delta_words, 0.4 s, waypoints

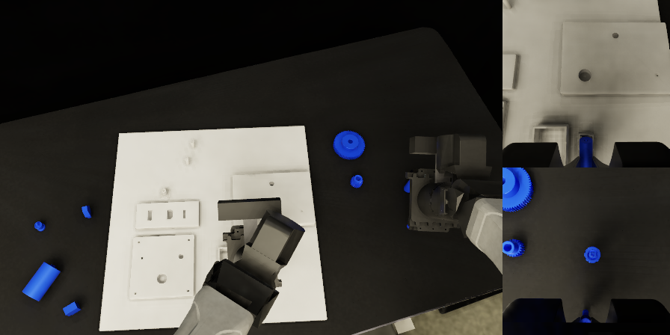R 292 745 251, 2 92 39, 100 0 -5, 10. L 1 747 167, -1 85 52, 100 -2 5, 12. Camera 777, 0 90 44, 100 0 0

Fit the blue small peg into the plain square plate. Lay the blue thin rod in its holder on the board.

R right 0 tipaway 0 close 10 L left 2 down 1 near 7 tipnear 9 close 12
